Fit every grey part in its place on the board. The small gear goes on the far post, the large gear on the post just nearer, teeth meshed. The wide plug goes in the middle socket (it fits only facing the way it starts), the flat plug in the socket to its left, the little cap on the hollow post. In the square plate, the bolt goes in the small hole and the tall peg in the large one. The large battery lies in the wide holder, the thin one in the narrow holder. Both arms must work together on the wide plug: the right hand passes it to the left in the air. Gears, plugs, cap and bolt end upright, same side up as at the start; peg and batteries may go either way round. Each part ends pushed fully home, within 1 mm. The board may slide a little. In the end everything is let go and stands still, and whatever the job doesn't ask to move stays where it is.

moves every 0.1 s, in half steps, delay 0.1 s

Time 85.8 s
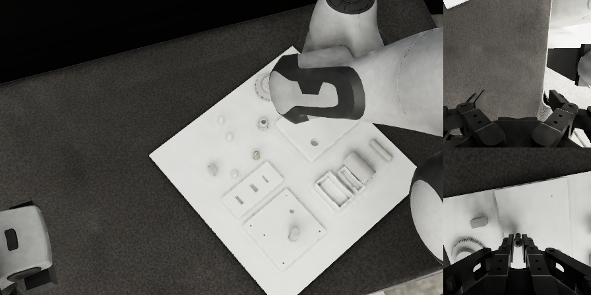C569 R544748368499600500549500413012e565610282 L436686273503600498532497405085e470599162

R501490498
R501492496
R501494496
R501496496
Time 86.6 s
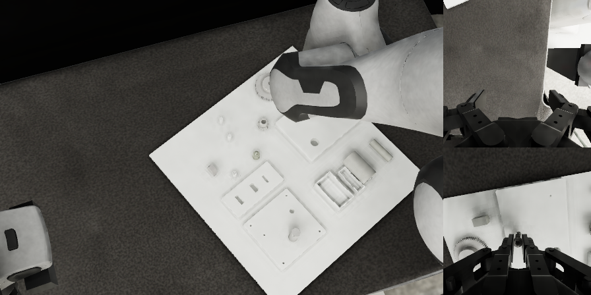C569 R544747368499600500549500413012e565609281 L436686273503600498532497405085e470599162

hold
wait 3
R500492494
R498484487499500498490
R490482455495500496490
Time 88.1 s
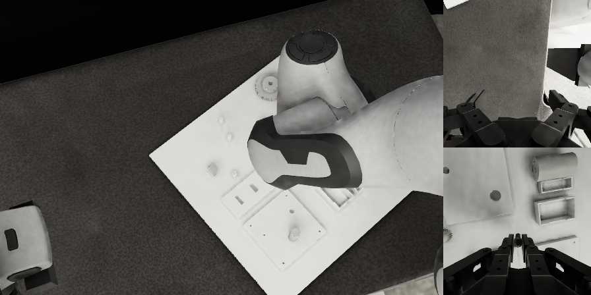C569 R534746331508598485550483415012e563600266 L436686273503600498532497405085e470599162

R485500416492504493490
R490502441493504496490
R492504456495504496490
R492506471497504497490
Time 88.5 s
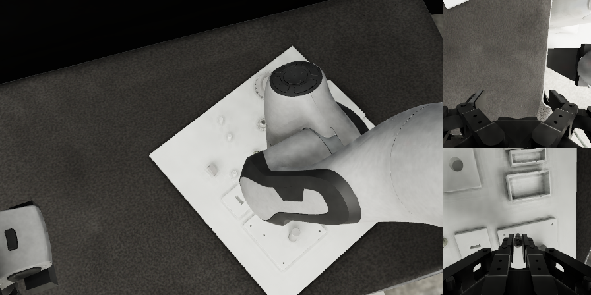C569 R533747319511598481550478416012e563598262 L436686273503600498532497405085e470599162

R492508479497504497490
R493510489
R493510496
R493508502
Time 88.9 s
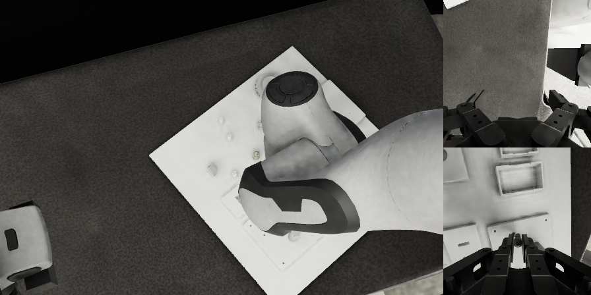C569 R532748316512597479549476416012e563598261 L436686273503600498532497405085e470599162

R493508504
R492508506
R492508506
R492508506
R492508506
R492508506
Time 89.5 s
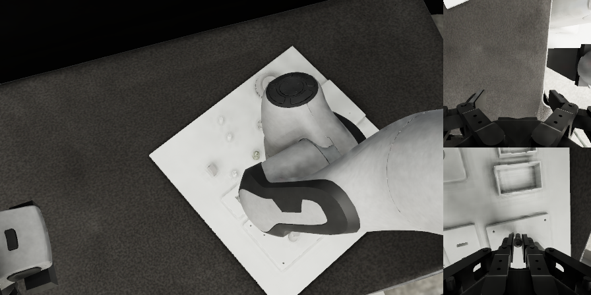C569 R532748316512597479549476416012e563598261 L436686273503600498532497405085e470599162

R492506506
R494506507
R493504508
R495502509
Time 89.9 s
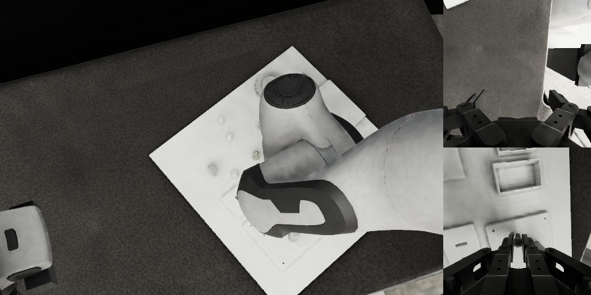C569 R532748316512597479548476416012e562598262 L436686273503600498532497405085e470599162

R498502506
hold
hold
hold
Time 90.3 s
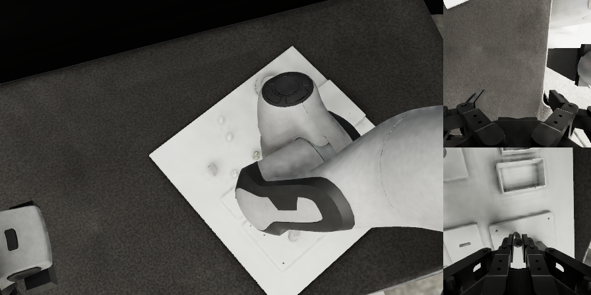C569 R531749317512597479548476415012e562599263 L436686273503600498532497405085e470599162

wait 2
R502506501
R500514500
R500516500
R501516498
R500512500
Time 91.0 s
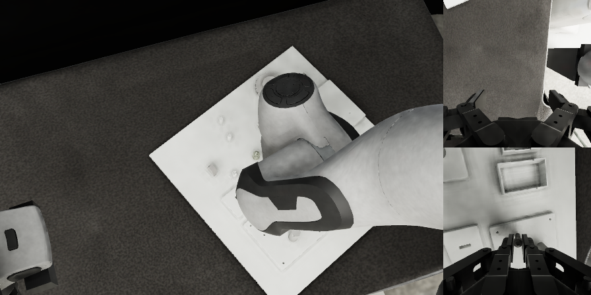C569 R531750317512597480548476415012e562599263 L436686273503600498532497405085e470599162

R499510502
R499510504
R496510505
R496508505
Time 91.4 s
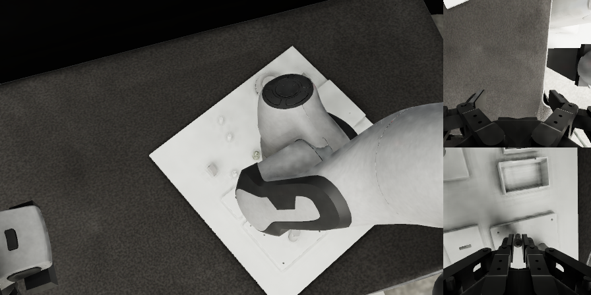C569 R531751317512597480548477415012e561599264 L436686273503600498532497405085e470599162

R496508507
R497508503509500505490
R499508502518500510490
R501508496525500514490
R504508493532500518490
R505510491532500518490
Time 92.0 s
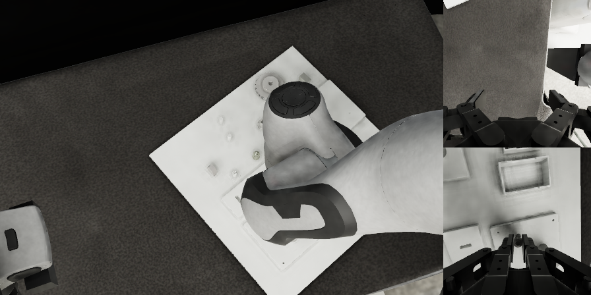C569 R532751317507599487548485414012e562599262 L436686273503600498532497405085e470599162

R505510489532500518490
R505512491523500513490
R504510493516500509490
R504508493509500505490
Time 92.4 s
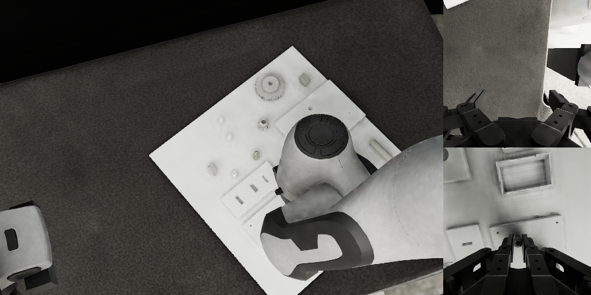C569 R532752316500600500549500413012e564597260 L436686273503600498532497405085e470599162

R504508495
R502506494
R502506494
R502506494
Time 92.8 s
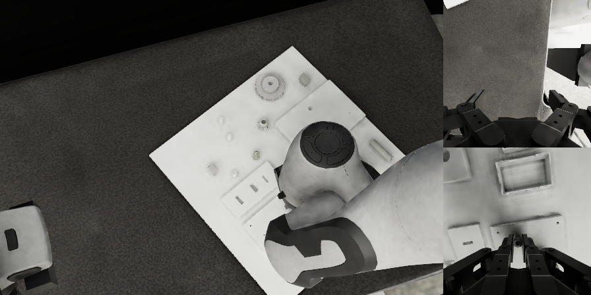C569 R532752316499600502549502413012e564597259 L436686273503600498532497405085e470599162

R502506494
R502506494
R502506494
R501504496500500500514
R500502500500500500513
R500500500500500500513
R500496500
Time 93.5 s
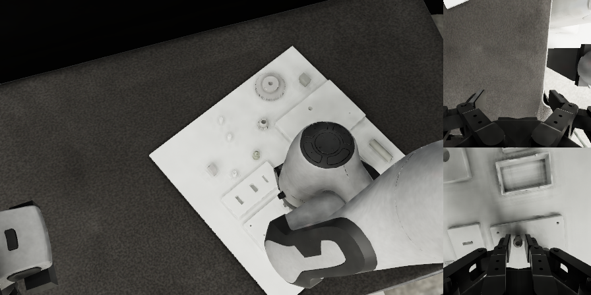C569 R532752316499600502549502413025e564597259 L436686273503600498532497405085e470599162

R501480498
R501462498
R498452499500494500500
R498446499498488499500
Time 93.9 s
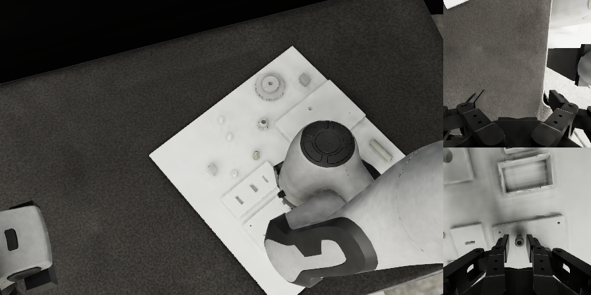C569 R532751317499600502549503413025e565597258 L436686273503600498532497405085e470599162

R495452509498472499500
R493462517498456499500
R488472528499436498500
R482480534497422497500
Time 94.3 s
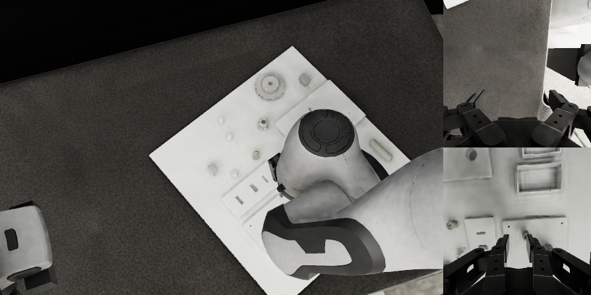C569 R530745320498600503564503423025e566595255 L436686273503600498532497405085e470599162

R477486541497414497500
R474492546495410496500
R473500548495408496500
R473504550495406496500
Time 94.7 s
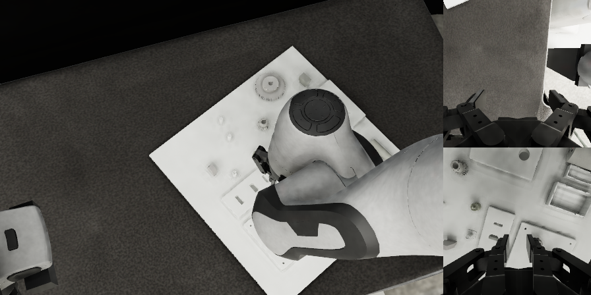C569 R526743327498600503590503457025e566596257 L436686273503600498532497405085e470599162

R474508553495406494500
R474510553495404494500
R474510553495406494500
R474512553495406494500
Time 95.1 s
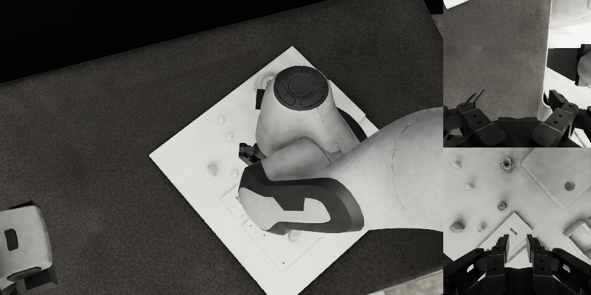C569 R521743334498600502600502502025e564599263 L436686273503600498532497405085e470599162

R478512548495414494500
R481512544497422495500
R485512535497436497500
R490512528497448497500
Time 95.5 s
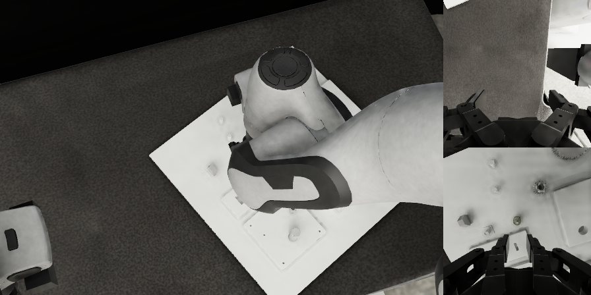C569 R517744341498600502592501540025e563602269 L436686273503600498532497405085e470599162

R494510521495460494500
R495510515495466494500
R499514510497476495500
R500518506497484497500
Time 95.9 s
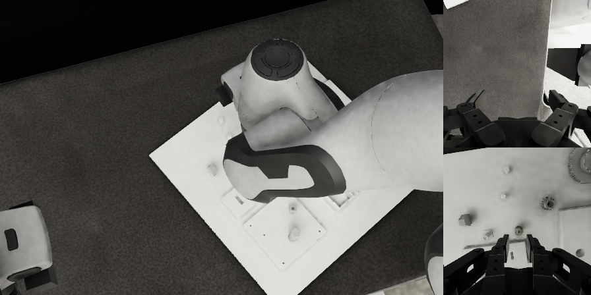C569 R516746344499600501584500554025e562604272 L436686273503600498532497405085e470599162

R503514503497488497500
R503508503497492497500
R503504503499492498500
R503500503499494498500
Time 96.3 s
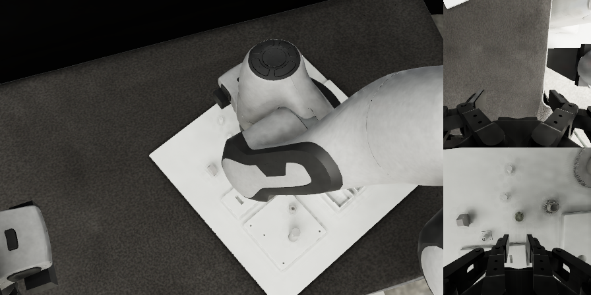C569 R516748344499600500583501556025e562605274 L436686273503600498532497405085e470599162

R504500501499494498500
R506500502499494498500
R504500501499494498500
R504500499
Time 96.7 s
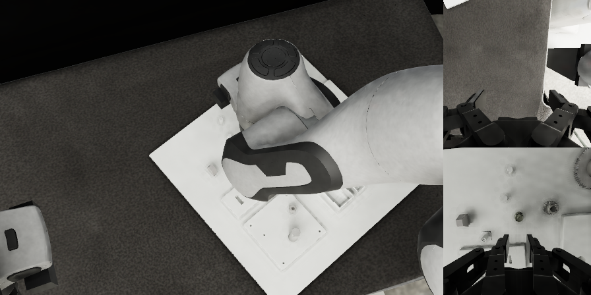C569 R516748344499600500582500558025e562605274 L436686273503600498532497405085e470599162

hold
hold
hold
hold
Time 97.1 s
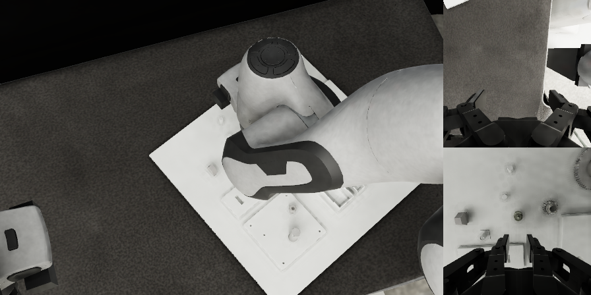C569 R516748344500600500581500559025e562605274 L436686273503600498532497405085e470599162

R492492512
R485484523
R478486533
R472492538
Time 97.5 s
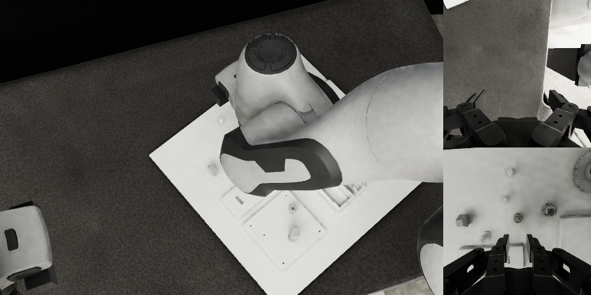C569 R515746346500600500581500559025e561605274 L436686273503600498532497405085e470599162

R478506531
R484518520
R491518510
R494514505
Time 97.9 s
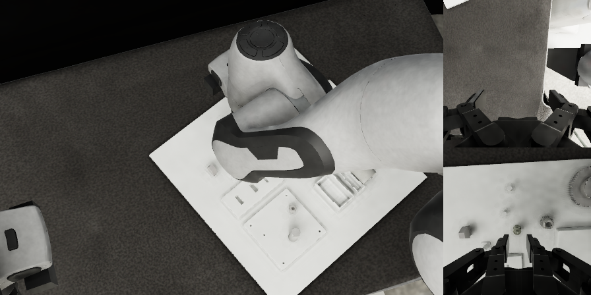C569 R513747350500600500581500559025e561607276 L436686273503600498532497405085e470599162

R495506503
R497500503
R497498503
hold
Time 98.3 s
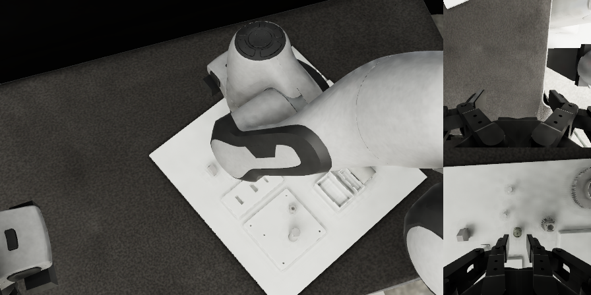C569 R512748350500600499581500559025e560608278 L436686273503600498532497405085e470599162

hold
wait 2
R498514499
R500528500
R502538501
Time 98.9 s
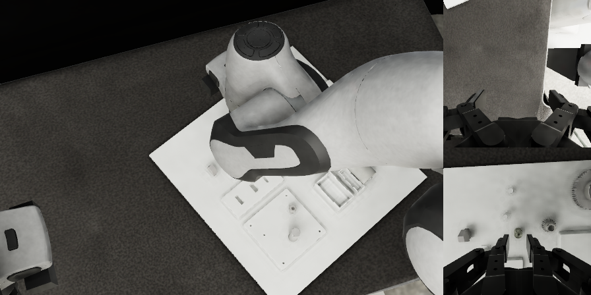C569 R512748350500600499581500559025e560608278 L436686273503600498532497405085e470599162

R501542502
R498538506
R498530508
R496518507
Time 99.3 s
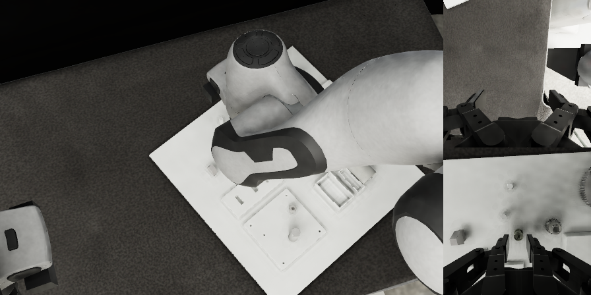C569 R512754349501600498581500559025e559610280 L436686273503600498532497405085e470599162

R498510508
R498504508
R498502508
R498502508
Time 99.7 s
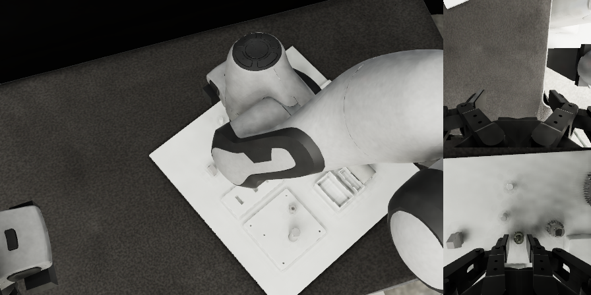C569 R512755349501600498581500559025e559611281 L436686273503600498532497405085e470599162

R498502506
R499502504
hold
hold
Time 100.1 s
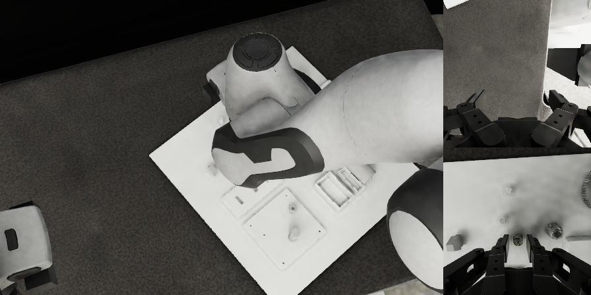C569 R512755350500600500581500559025e558611281 L436686273503600498532497405085e470599162

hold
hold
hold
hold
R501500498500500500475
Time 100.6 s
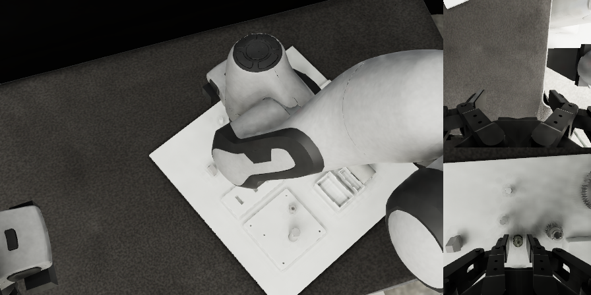C569 R512755350500600500581500559025e558611282 L436686273503600498532497405085e470599162

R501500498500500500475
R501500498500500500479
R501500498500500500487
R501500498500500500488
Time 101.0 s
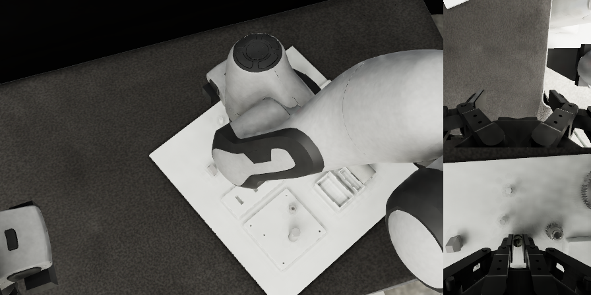C569 R512755350500600500581500559012e558611281 L436686273503600498532497405085e470599162

R501500498500500500488
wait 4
R501484498
R501468498
R492454479493500496490
R481442459486500490490
R471446437479500485490
R461454428475500484490
R463468435477500487490
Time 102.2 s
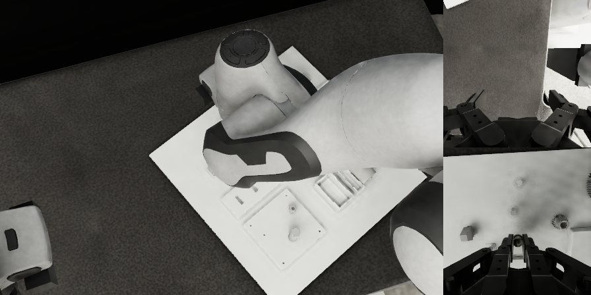C569 R509750344506600494581499559012e557609278 L436686273503600498532497405085e470599162

R468480445479502487490
R478488460482502490490
R483494472485502494490
R488500484488502499490
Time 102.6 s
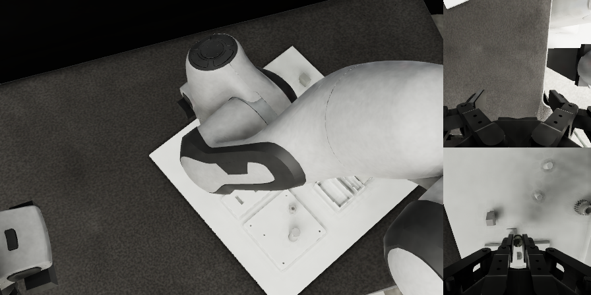C569 R506748337512598487580498560012e555608276 L436686273503600498532497405085e470599162

R490506491492502500490
R489504495492502500490
R488502497491502502490
R488498499493502502490
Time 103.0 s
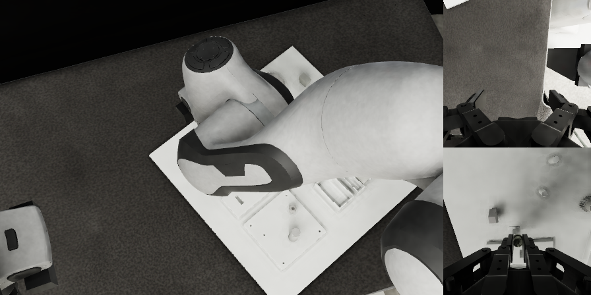C569 R506750336513598486580498560012e555609277 L436686273503600498532497405085e470599162

R488496499493502502490
R490494499493502502490
R490494499493502502490
R490496499494502500490
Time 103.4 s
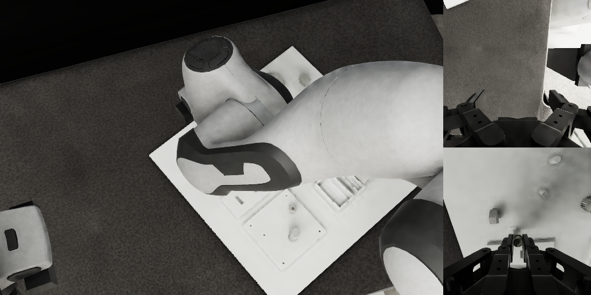C569 R505749336513598485581499559012e555609277 L436686273503600498532497405085e470599162

R494498500
hold
hold
hold
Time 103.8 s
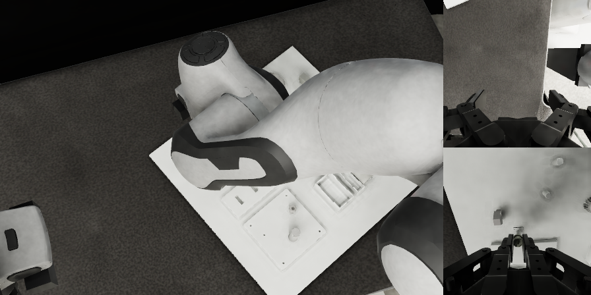C569 R504749336513598483581500558012e555610278 L436686273503600498532497405085e470599162

hold
hold
hold
hold
